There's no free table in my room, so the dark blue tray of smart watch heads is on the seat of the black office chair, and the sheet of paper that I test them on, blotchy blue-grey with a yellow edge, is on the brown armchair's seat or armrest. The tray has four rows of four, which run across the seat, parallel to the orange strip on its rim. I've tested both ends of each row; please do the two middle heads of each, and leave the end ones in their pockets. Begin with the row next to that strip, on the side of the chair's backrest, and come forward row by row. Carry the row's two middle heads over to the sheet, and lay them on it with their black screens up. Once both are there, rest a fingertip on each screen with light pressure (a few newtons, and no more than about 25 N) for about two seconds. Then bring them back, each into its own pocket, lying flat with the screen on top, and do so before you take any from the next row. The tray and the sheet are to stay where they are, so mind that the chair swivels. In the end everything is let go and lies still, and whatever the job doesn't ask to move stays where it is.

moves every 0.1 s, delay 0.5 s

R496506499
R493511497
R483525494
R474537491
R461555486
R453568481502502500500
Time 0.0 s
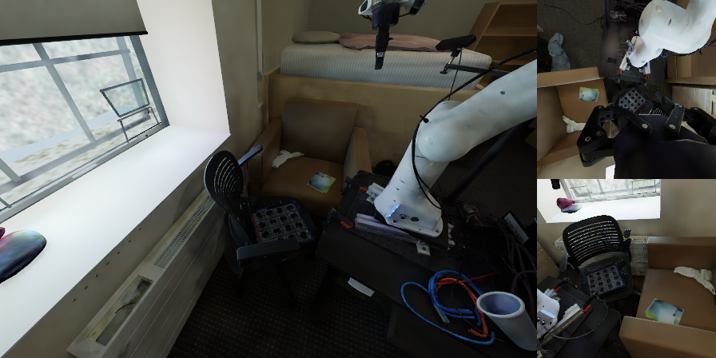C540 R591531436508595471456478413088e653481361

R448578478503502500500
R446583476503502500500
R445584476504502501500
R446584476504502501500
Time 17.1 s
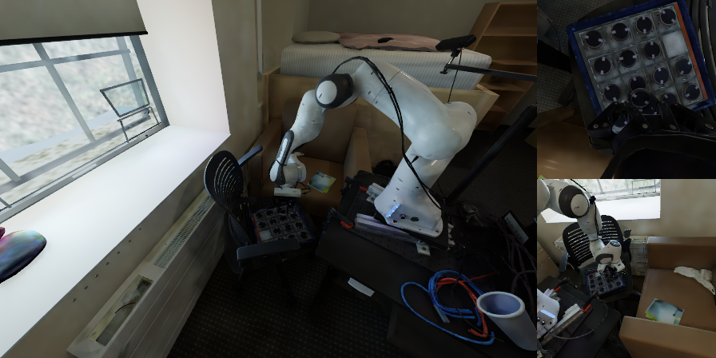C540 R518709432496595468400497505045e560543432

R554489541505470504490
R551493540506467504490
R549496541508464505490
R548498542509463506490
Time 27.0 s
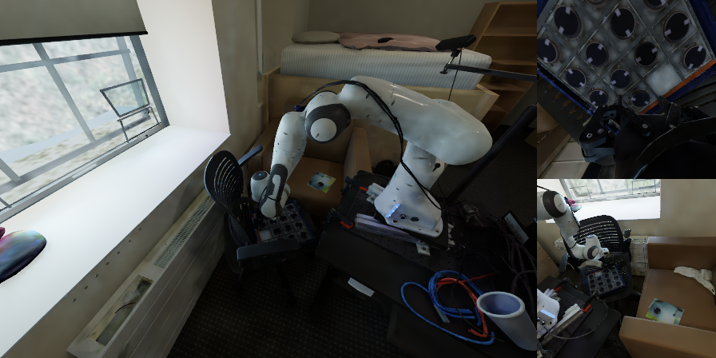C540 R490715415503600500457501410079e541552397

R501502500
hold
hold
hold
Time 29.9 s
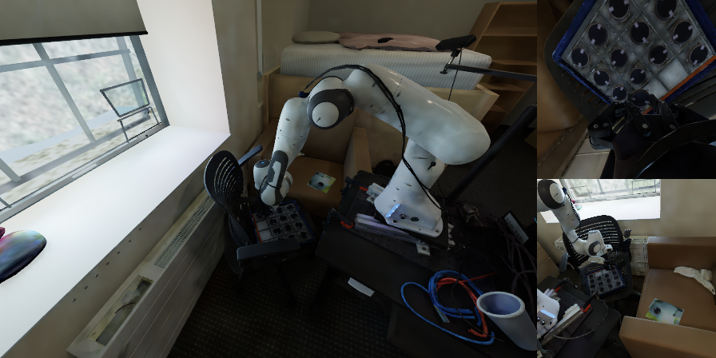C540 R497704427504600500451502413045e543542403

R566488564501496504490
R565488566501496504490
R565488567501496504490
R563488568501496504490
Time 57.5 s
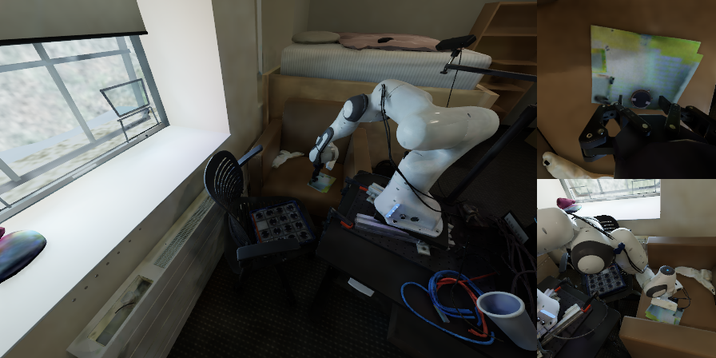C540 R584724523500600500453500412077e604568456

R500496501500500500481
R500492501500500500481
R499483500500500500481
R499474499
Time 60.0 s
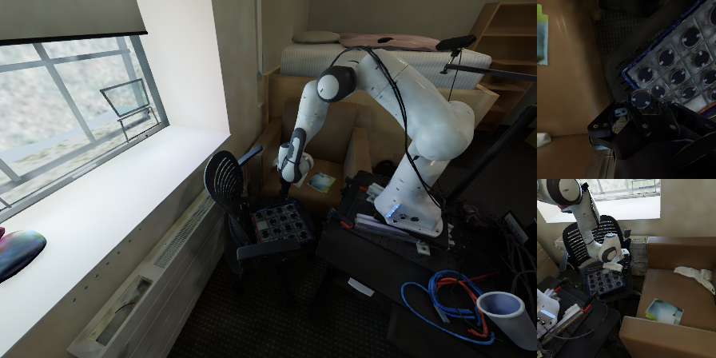C540 R520701451501600498457499410045e557535425

R464518467502505498490
R476525481502505498490
R484530492502505498490
R492530501502505499490
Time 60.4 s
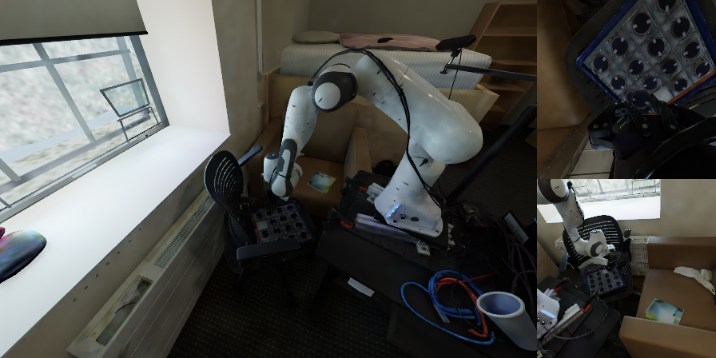C540 R502699428502600499457500410045e547536409

R497528507502505499490
R499524508502505499490
R499521508501505499490
R498517506501505500490
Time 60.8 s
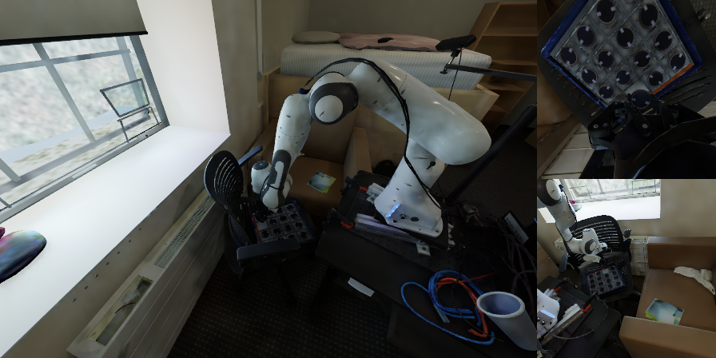C540 R491702414503600499457500410045e542540398

R498515506501504500490
R499513505501504500490
R499512505501504500490
R499509505501504500490
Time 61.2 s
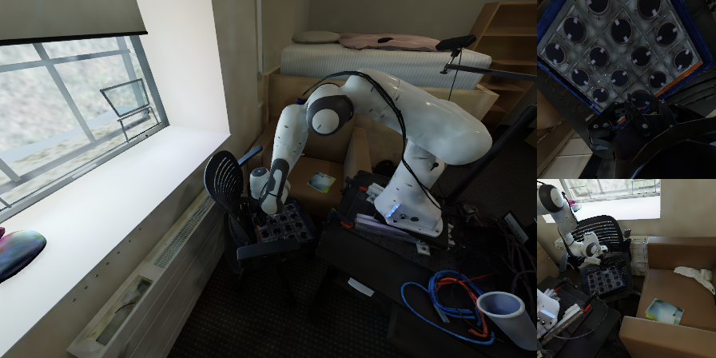C540 R490709414503600499457501410045e541547397

R499506505501504500490
R499504505501504500490
R499503505501504500490
R500502505501504499490
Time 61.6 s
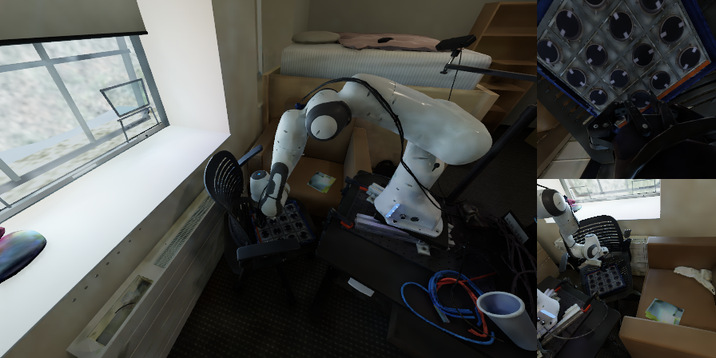C540 R490713414503600500457501410045e541550397

R500501503501503499490
R501501501
hold
hold
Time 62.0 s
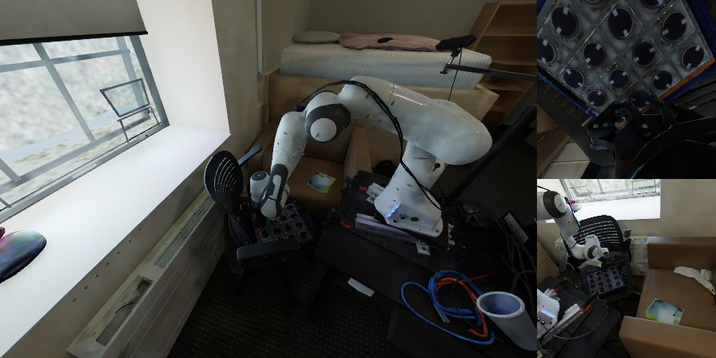C540 R489715414503600499456501410045e541552397

hold
hold
hold
hold
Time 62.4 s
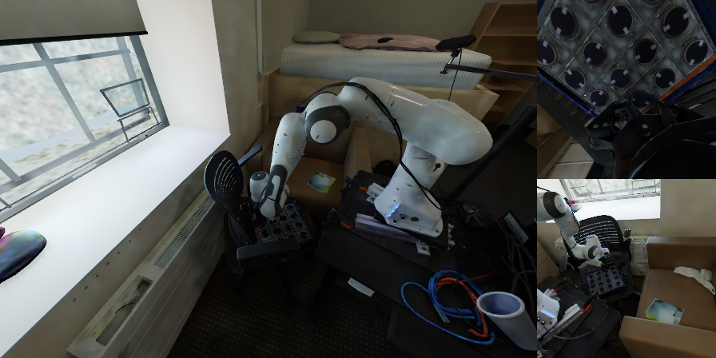C540 R489715415503600500453502412045e540553397

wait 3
R500499500500500500534
R500499500500500500534
R500496500500500500534
R500492500500500500525
R502485501500500500515
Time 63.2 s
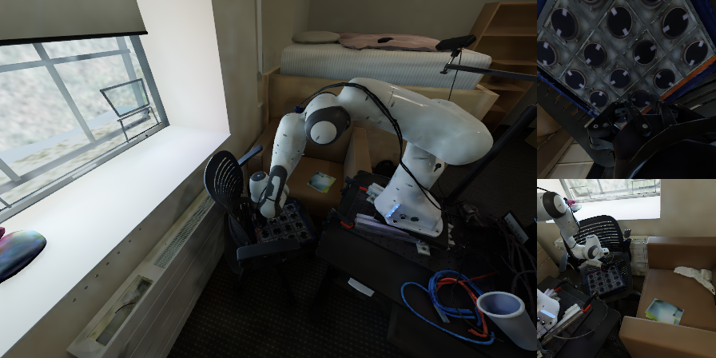C540 R490715415504600501453502412045e540553396

R504477501500500500506
R519475505
R537475508
R548483510
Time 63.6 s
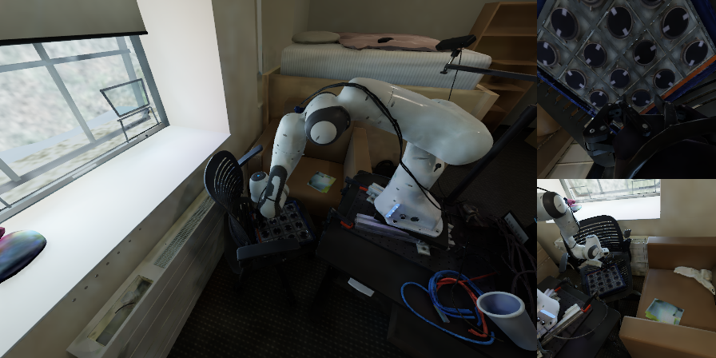C540 R489715415504600501453502412068e540553396

R553491511
R541501508
R527508502499497502500
R513508498499497503500
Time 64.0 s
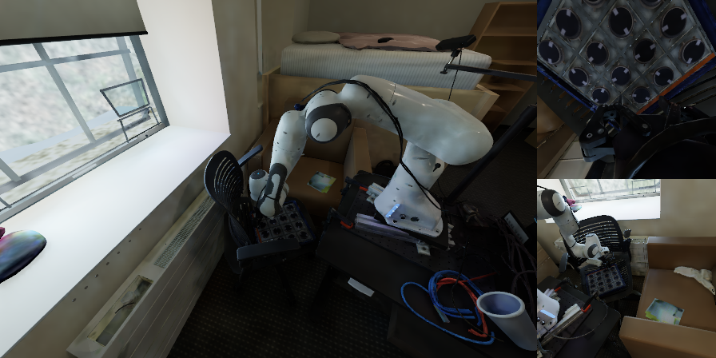C540 R490712416504600501453503412079e540550396

R504509495499497503500
R501507494499497503500
R499505495499497503500
R497503497499497503500
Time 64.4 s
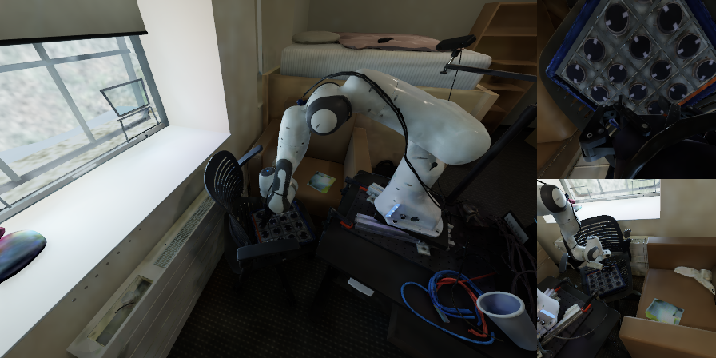C540 R503712421506600501451504413079e542547400

R496502498500497504500
R496501498500497504500
R496501498499497503500
R498501498499497502500
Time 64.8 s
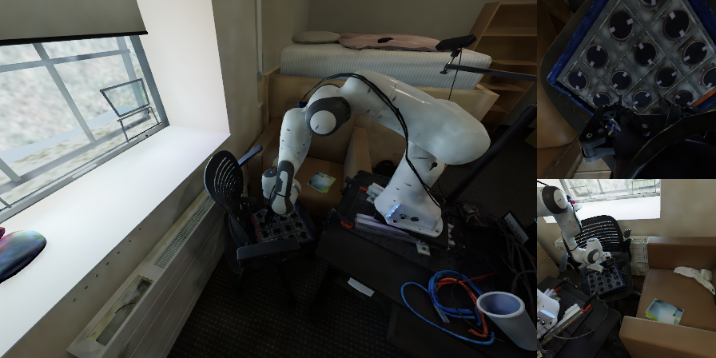C540 R506714420507600501451504413079e542548401

hold
hold
hold
hold
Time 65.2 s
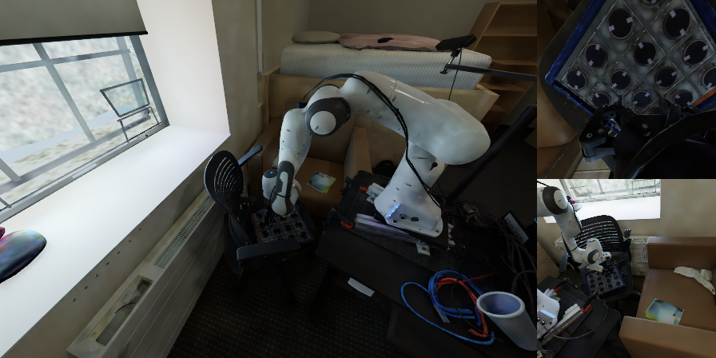C540 R505715420505600501451504413079e542548401

hold
hold
hold
hold
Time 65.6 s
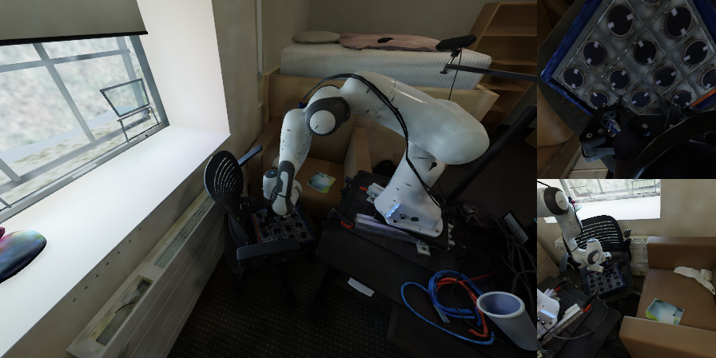C540 R504715420504600501453502412079e542549402

hold
R501500500500500500460
R502500500500500500460
R502500500500500500460
R501500500500500500460
R501500500500500500471
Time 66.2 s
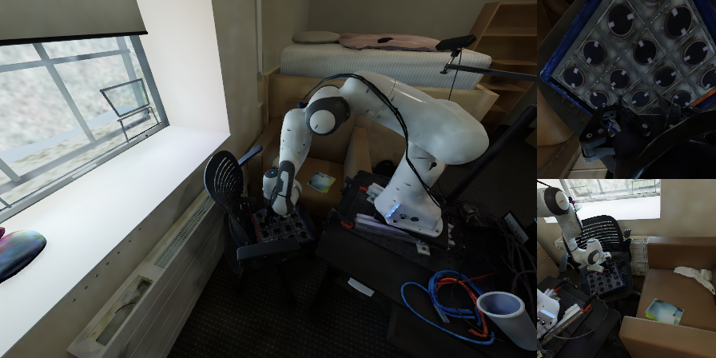C540 R504715420504600500454502411079e542549402

R501500499500500500480
R501496499500500500481
R501493499500500500481
R501484500500501500482
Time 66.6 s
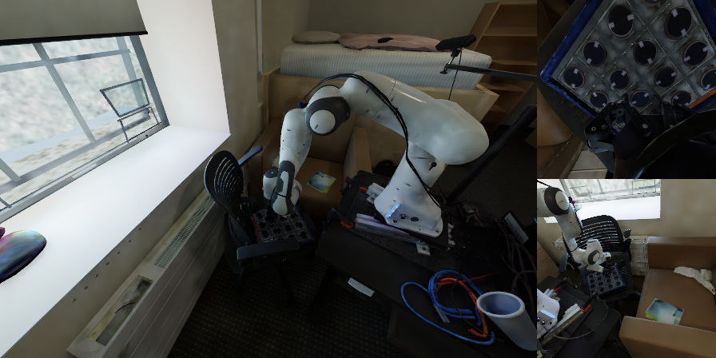C540 R505715420504600500454502411051e542549402

R502476501
R510463510
R519453520
R538452538
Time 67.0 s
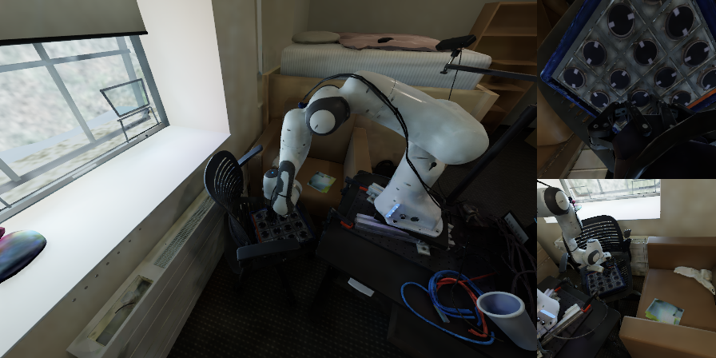C540 R505715420503600501454502411045e542549402

R555455552
R568465563
R575474568
R575482568
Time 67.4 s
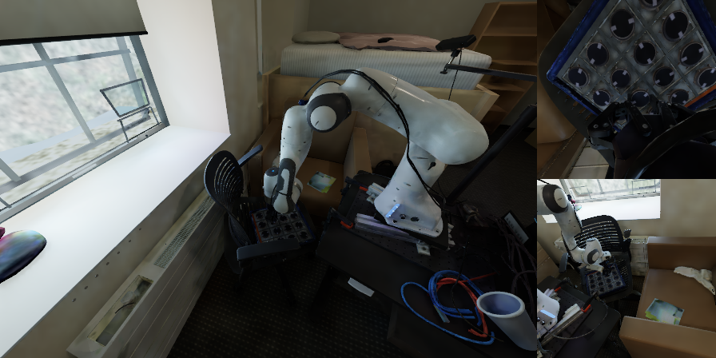C540 R505711421503600501453502412045e543545404

R573487568500499501490
R571489567
R569490567
R569491568
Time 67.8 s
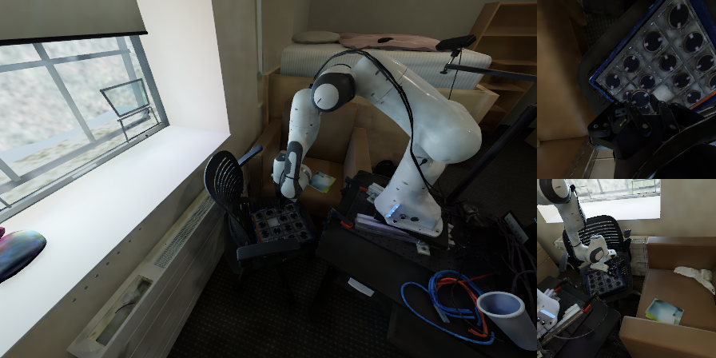C540 R516703433503600501453502412045e548536412

R568491570500499501490
R567492571
R566494573
R565500573
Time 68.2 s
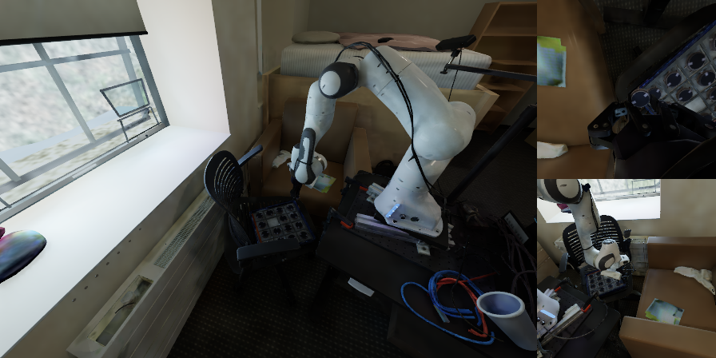C540 R539700454502600500452501412045e562533431

R563507572499499500490
R555522566
R549537561
R534550546
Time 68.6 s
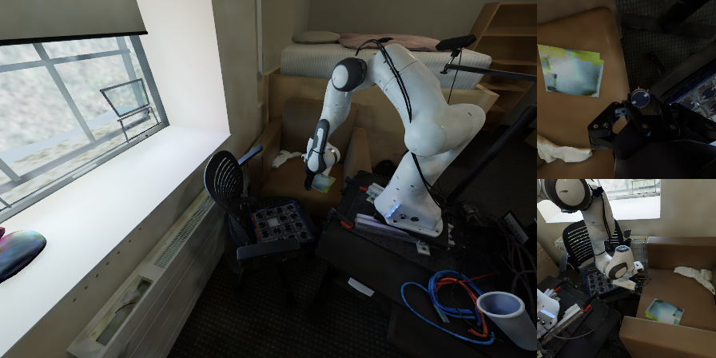C540 R563699477501600501453501412045e582532446

R520558534
R506555522
R498550515
R495539512
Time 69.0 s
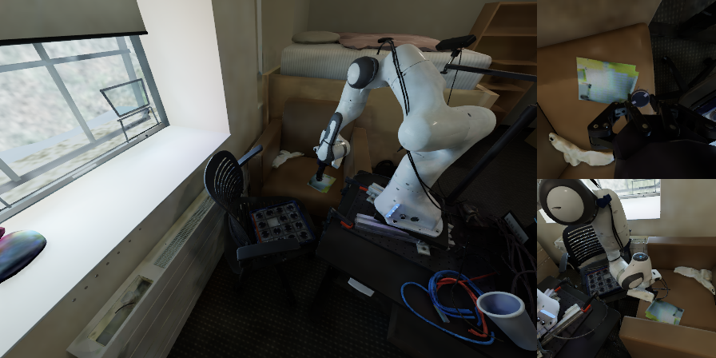C540 R584700497501600501453502412045e599535454

R496530511
R498521511
R499516510
R499511509
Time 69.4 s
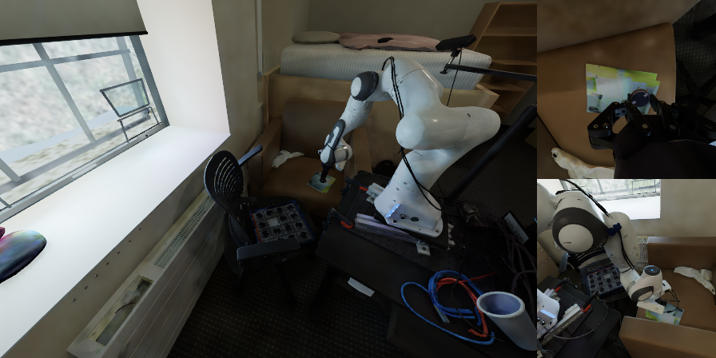C540 R592713505500600501453501412045e607548457

R499507508
R499505507
R500503506
R500503505
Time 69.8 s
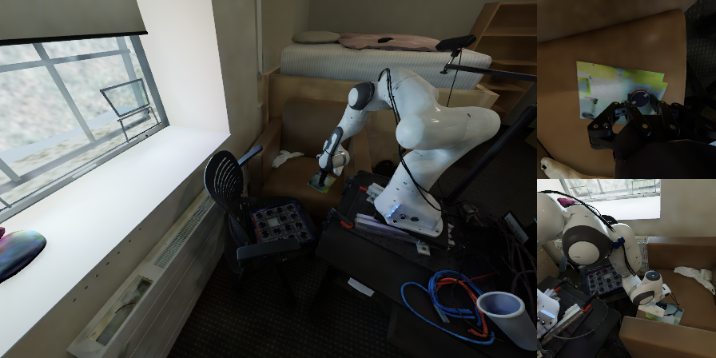C540 R591720506500600501453501412045e607557458

R500503504
R500503504
R499503503
R499502502
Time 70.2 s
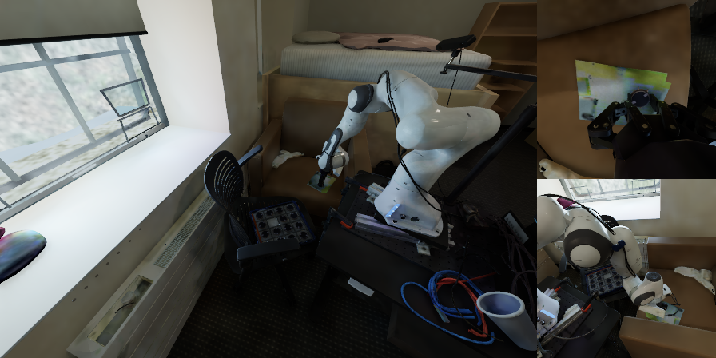C540 R591722507500600502453501412045e607559458

hold
hold
hold
hold
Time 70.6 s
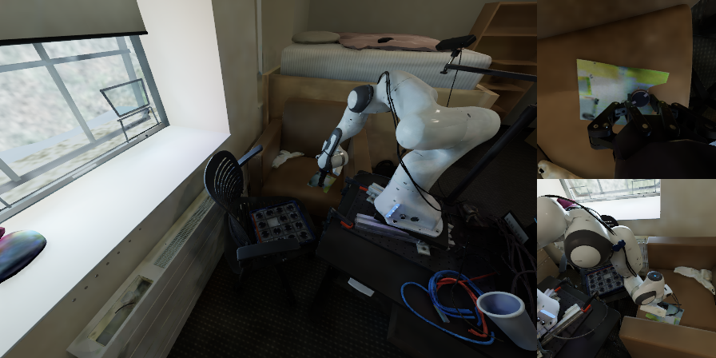C540 R591723508500600500453501412045e607559458

R500501499500500501535
R500500499500500501535
R500497499500501501534
R500493500500501501525
R500484500500501501516
